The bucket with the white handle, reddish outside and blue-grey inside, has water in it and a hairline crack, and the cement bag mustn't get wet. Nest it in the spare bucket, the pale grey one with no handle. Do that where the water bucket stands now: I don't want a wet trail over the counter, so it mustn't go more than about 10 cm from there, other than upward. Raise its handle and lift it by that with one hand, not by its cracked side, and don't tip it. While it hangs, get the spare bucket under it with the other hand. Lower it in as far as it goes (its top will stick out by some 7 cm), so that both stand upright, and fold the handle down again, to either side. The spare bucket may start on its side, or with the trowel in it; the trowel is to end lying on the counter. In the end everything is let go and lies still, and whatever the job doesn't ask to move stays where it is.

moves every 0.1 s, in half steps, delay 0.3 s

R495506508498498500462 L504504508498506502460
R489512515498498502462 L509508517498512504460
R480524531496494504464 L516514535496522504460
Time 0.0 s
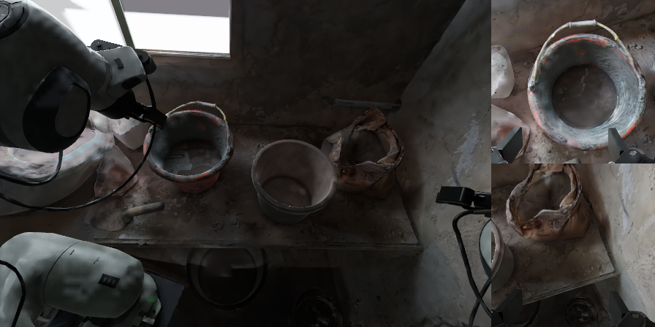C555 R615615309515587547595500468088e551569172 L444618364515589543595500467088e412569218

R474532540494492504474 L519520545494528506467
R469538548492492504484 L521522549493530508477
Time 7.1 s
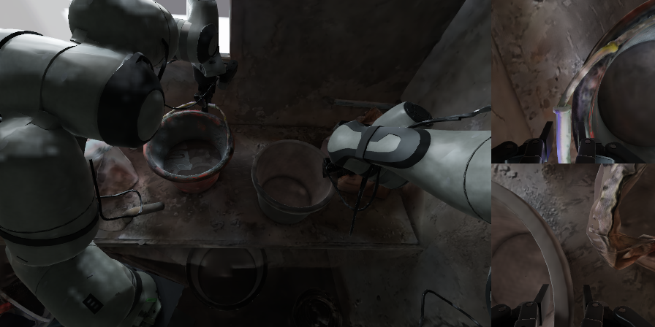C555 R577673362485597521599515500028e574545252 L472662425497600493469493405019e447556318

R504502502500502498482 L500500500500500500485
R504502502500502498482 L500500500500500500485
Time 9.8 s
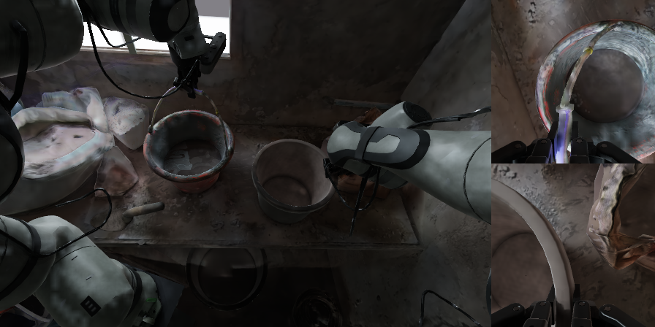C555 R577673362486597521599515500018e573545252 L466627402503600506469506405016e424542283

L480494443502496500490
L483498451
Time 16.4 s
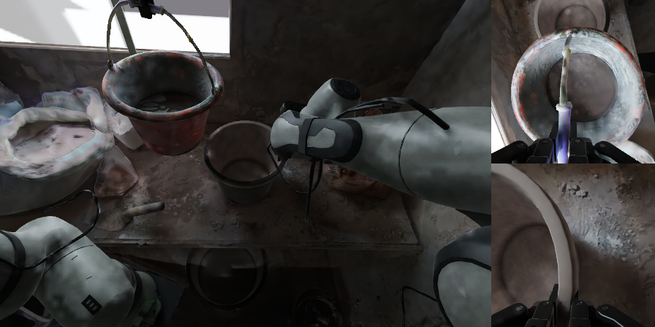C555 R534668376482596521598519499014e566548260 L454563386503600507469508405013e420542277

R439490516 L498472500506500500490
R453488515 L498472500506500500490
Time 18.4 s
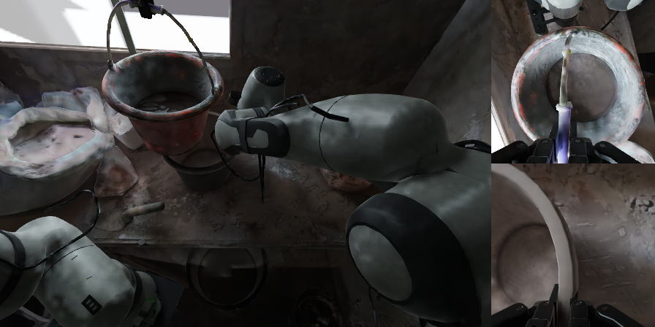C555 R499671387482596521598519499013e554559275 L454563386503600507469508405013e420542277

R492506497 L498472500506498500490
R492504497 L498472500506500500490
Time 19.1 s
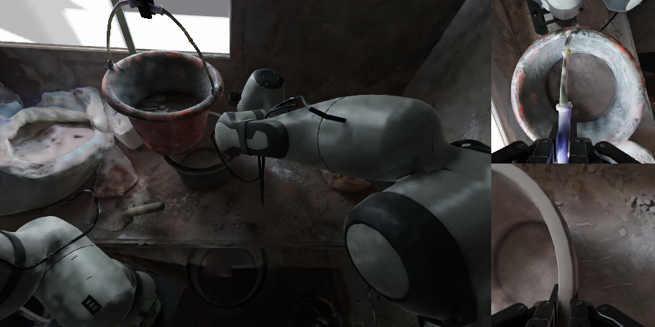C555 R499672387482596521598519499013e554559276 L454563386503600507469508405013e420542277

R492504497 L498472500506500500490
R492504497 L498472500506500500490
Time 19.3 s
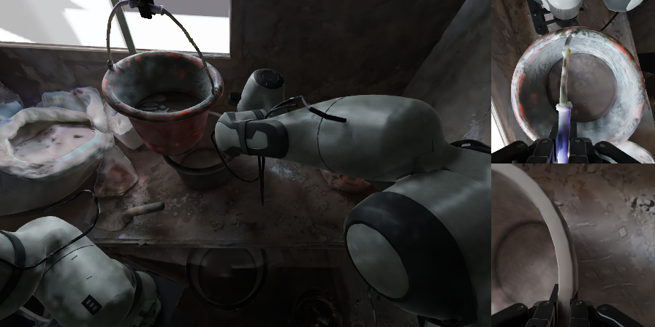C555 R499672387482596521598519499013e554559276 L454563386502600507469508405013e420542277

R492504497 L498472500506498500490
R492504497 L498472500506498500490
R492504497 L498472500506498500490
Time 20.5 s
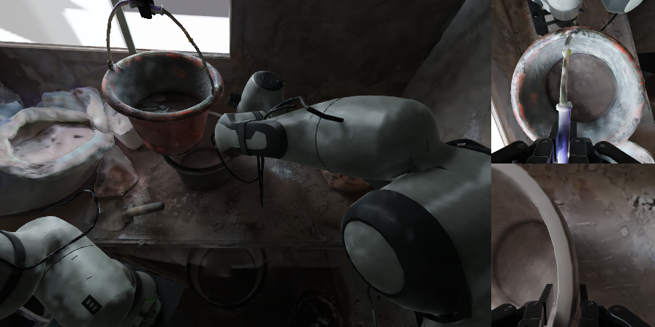C555 R498673388481596521598520500039e554560276 L454563386502600507469507405013e420542277

L498472500506498500490
L498472500506500500490
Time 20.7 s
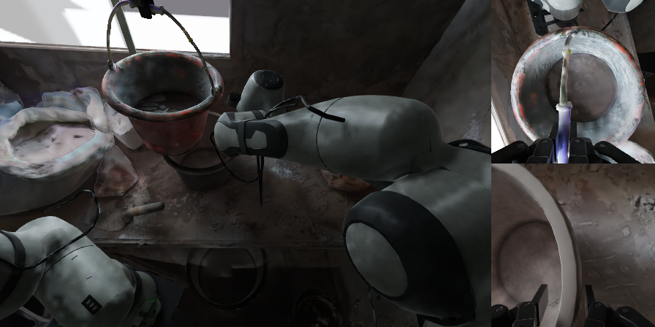C555 R498673387480596521598520499041e554559276 L454563386502600507469507405013e420542277

L498472500506500500490
L498472500506500500490
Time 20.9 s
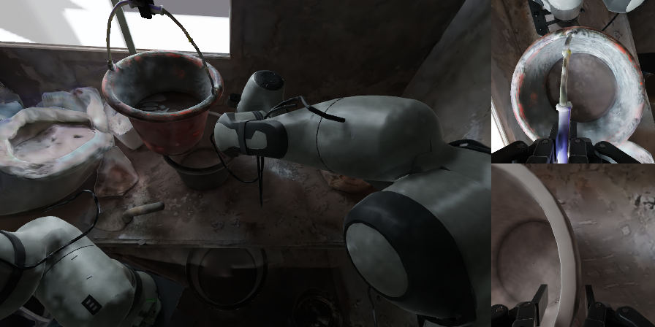C555 R498673387480596521598520500041e554559276 L454563386502600507469507405013e420542277

L498472500506498500490
L498472500506498500490
R504484496 L498472500506498500490
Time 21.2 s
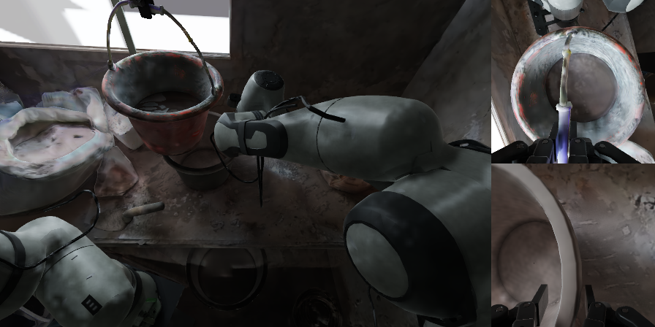C555 R498673387480596521598520500041e554559276 L454563386502600507469507405013e420542277

R510468493 L498472500506500500490
R525450488 L498472500506500500490
R537444486 L498472500506498500490
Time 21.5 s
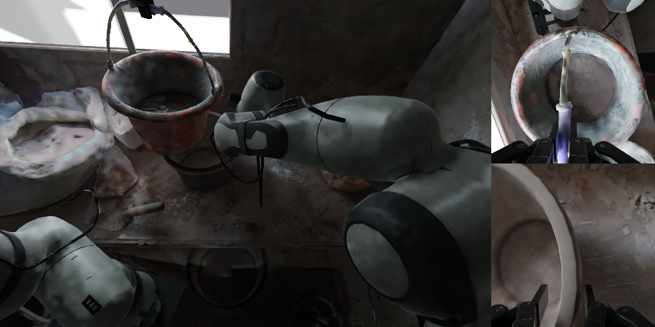C555 R498672387480596521598520500041e554558275 L454563386502600507469507405013e420542277

R533458488 L498472500506498500490
R544474491 L498472500506498500490
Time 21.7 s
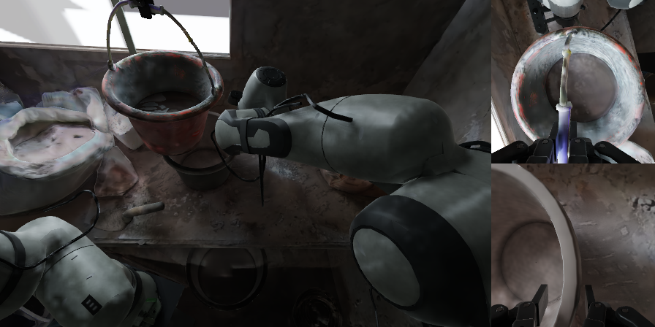C555 R500667386480596521598520500041e556556272 L454563386502600507469507405013e420542277

R556486494 L498472500506500500490
R570484496 L498472500506500500490
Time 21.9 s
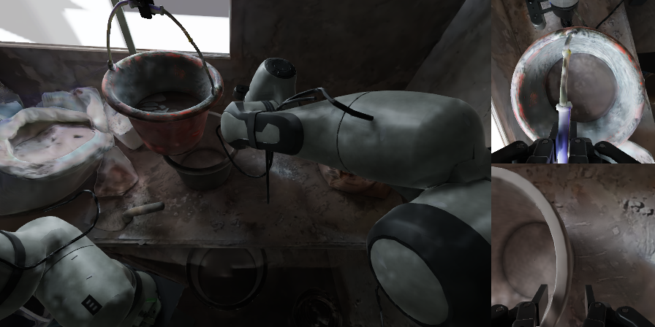C555 R504661385480596521598520500041e558554269 L454563386502600507470507405013e420542277

R566478494 L506472506506500500490
R562480494 L515474509506498500490
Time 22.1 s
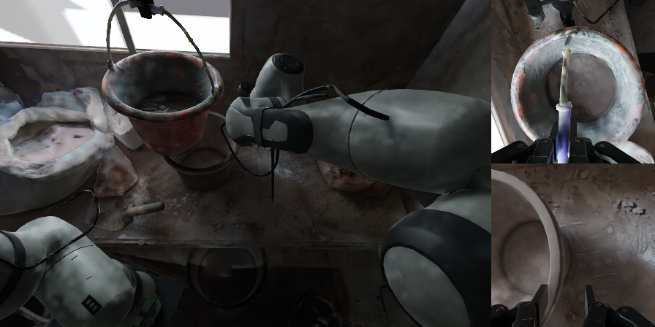C555 R510660384480596521598520499041e560552267 L454563386502600507469507405013e420542277

R566484496 L521474511506498498490
R566482494 L527474512506498498490
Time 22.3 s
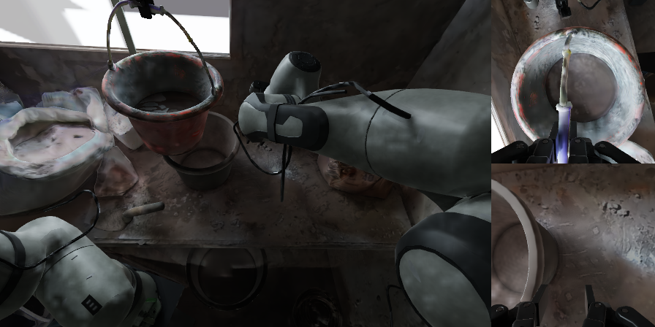C555 R517657384480596521598520500041e562551265 L454564386502600507469507405013e420542278

R564480492 L529472514508500498490
R562482494 L531472516508500499490
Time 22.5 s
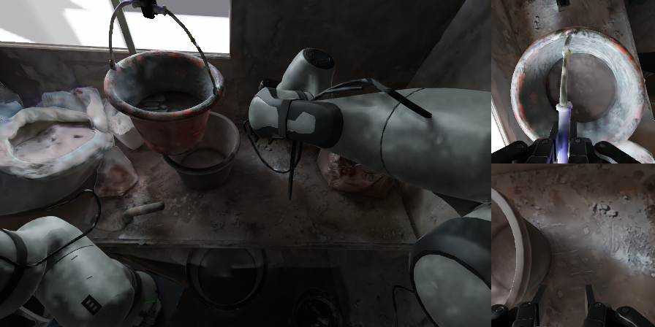C555 R524656384480596521598520499041e564550262 L456564387502600507469507405013e421542279

R564482494 L535474520506498500490
R564484496 L539474522506498498490
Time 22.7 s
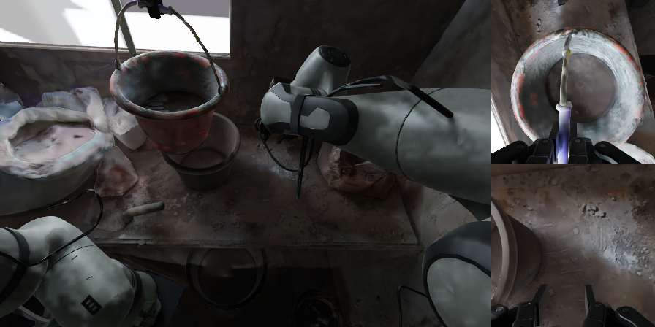C555 R531653383480596521598520500041e566548260 L459564388503600507469507405013e423542280

R538488496 L543486521
R510496497 L543494519506498498490
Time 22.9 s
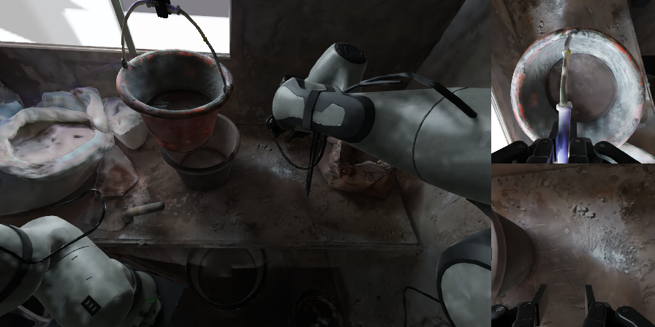C555 R538652383480596521598520500041e567548258 L463564390502600508469508405013e424542282

R492502499 L525518512506498500490
R498502502 L508536505
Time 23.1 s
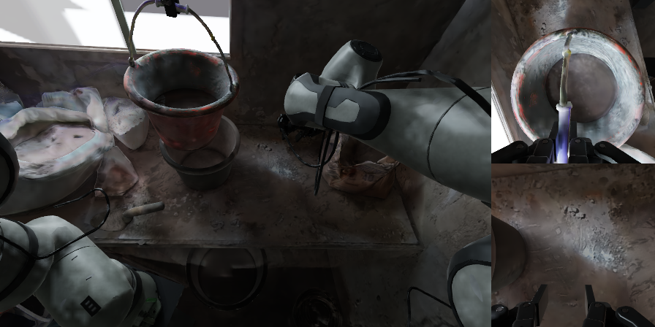C555 R543650382480596521598520499041e568547257 L467566392503600507469508405013e427543285

L494518498506498498490
L494514496508498498490
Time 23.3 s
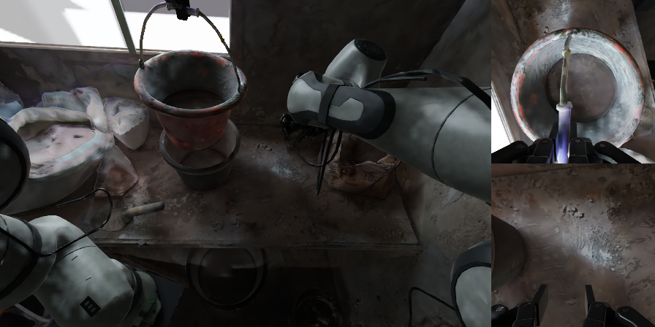C555 R542650382480596521598520500041e568547257 L471569394502600507469507405013e427543285

L496518500508500498490
L498540500508500499490
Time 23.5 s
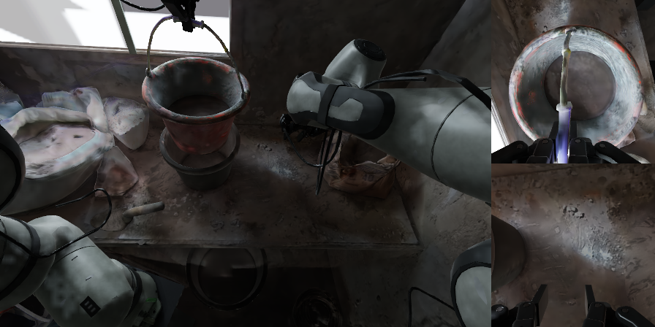C555 R542650382480596521598520500041e568547257 L471577394502600506469507405013e426542284

L498546502
L498530502506498500490
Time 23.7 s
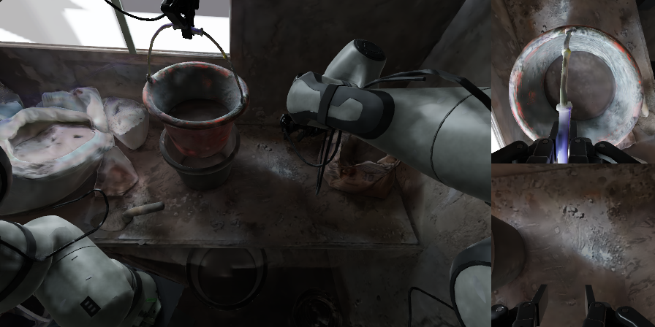C555 R542650382480596521598520500041e568547257 L471580393503600507469508405013e424542282

L498518500508498498490
L498516500508498498490
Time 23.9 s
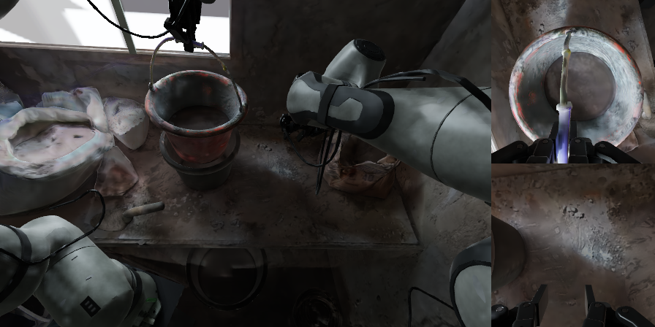C555 R542650382480596521598520500041e568547257 L471589393502600507469507405013e423542280

L498518498506500498490
L496514500506500500490
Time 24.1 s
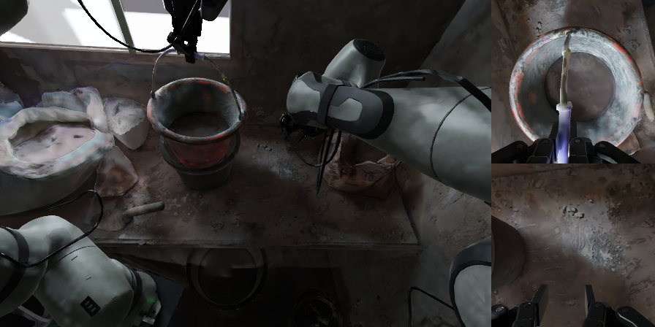C555 R542650382480596521598520500041e568547257 L471595393502600507470507405013e422542278

L496510504508500499490
L498492504508498499490
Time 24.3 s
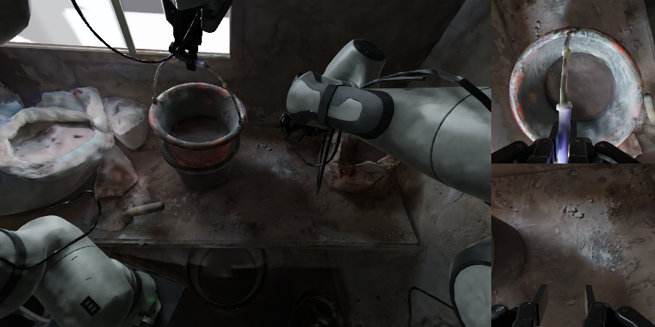C555 R542650382480596521598520500041e568547257 L471600392503600507470507405013e421542277

L498486506508498498490
L499486508506500500490
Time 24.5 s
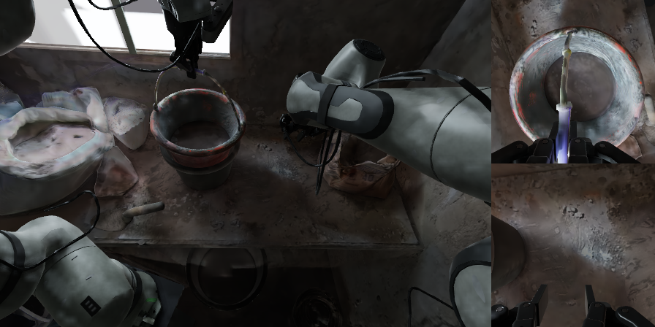C555 R542650382480596521598520500041e568547257 L470604392502600507469507405013e421542276

L499484508506500500490
L501488508506500500490
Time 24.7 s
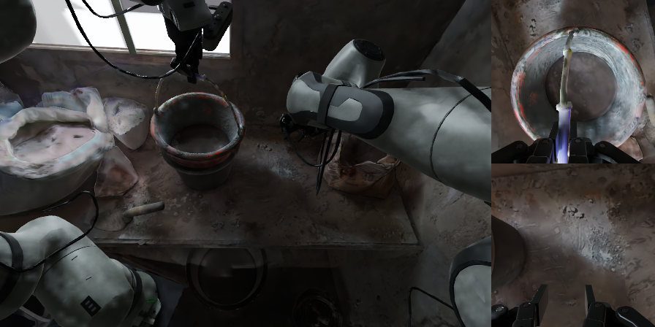C555 R542650382480596521598520500041e568547257 L470606391503600507470507405013e420542276

L501490508506498500490
L501496508506498500490
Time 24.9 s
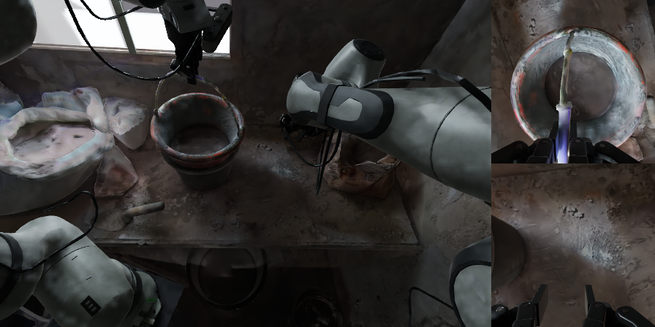C555 R542650382480596521598520500041e568547257 L470607391502600507469507405013e420542276

L500502506
L500508506
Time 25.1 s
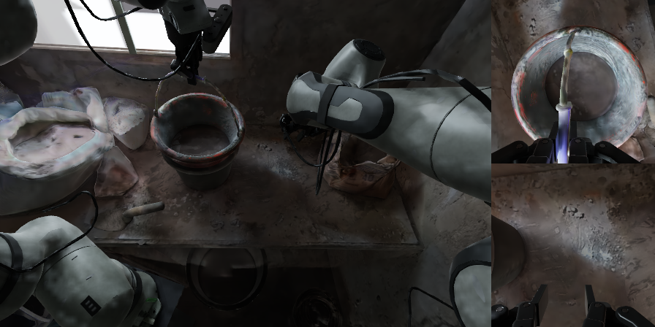C555 R542650382480596521598520500041e568547257 L470607391503600508469508405013e420542275

L500514504
L500514504
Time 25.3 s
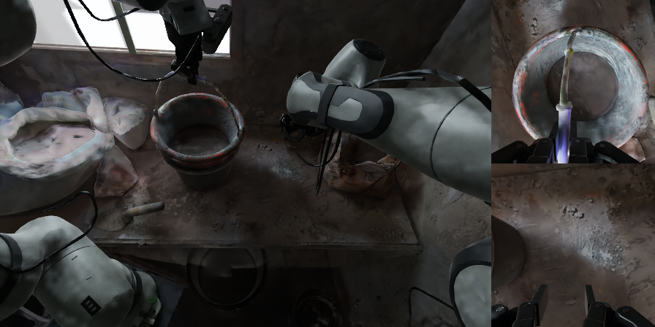C555 R542650382480596521598520500041e568547257 L470607392503600509470509405013e420542275

L500514502
L500512500
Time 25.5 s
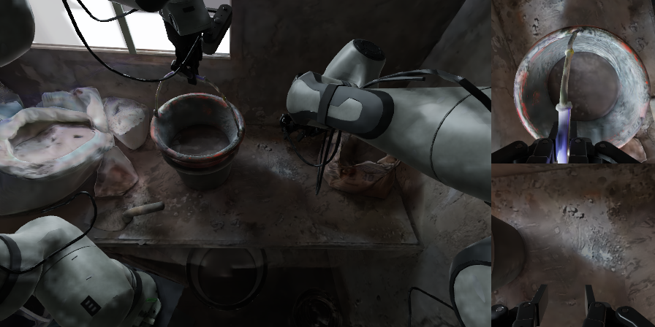C555 R542650382480596521598520500041e568547257 L470607392503599510470510405014e420542275

L500512500
L500512500
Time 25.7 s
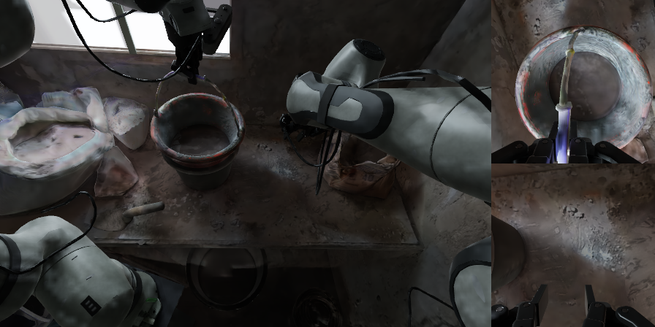C555 R542650382480596521598520500041e568547257 L470607392503599510470510405014e420542275

L500512500
L500512500
L500512500
L500512500
L500512500
L500512500
L500512500
L500512500
L500512500
L493514484
L488514469
L480518441
L473522426
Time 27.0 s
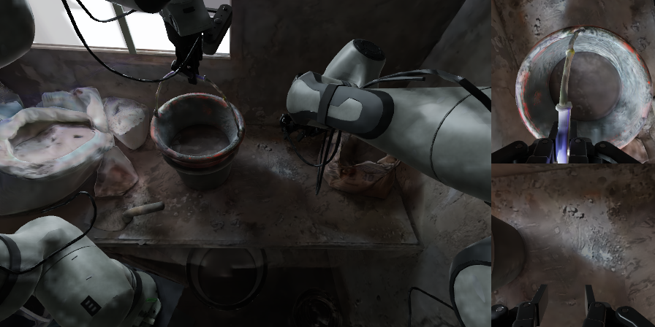C555 R542650382480596521598520500041e568547257 L470607392503599510470511405014e419543274

L477522447
L477526453
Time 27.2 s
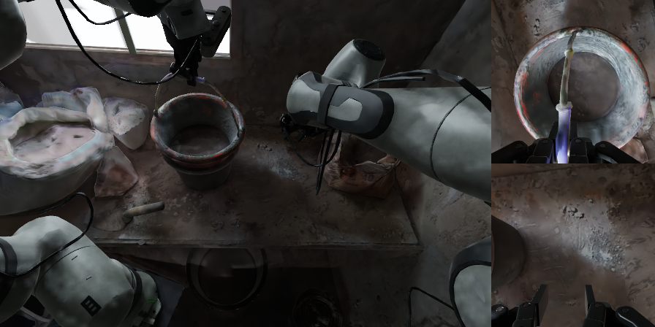C555 R542650382480596521598520500041e568547257 L469607387504599511470512405013e416543270

L473530448
L473530452
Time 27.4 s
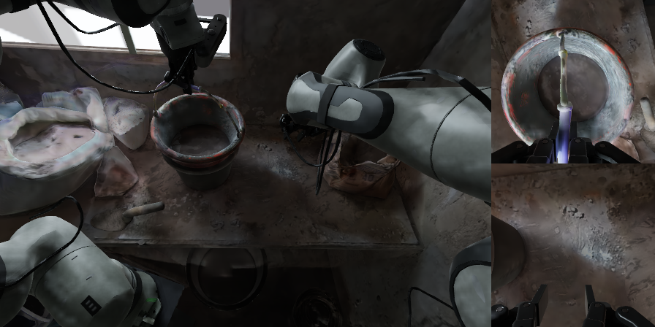C555 R542650382480596521598520500041e568547257 L468608380504599511469512405014e413544265

L471536454
L469540456
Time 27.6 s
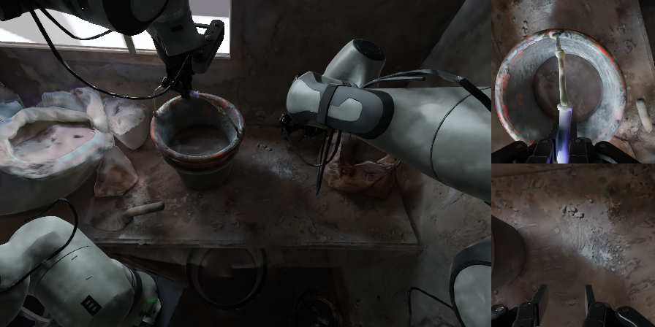C555 R542650382480596521598520500041e568547257 L467610376504599510469511406014e410546260

L469538460
L470542464
